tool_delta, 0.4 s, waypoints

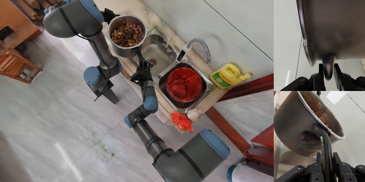R 32 815 381, -14 28 95, 64 -71 31, 22. L -129 842 720, 100 0 -5, 0 100 -1, 19. Camera 1819, 0 97 22, 100 0 0

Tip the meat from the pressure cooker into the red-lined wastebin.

R505504476496494503478 L513491525500507498481
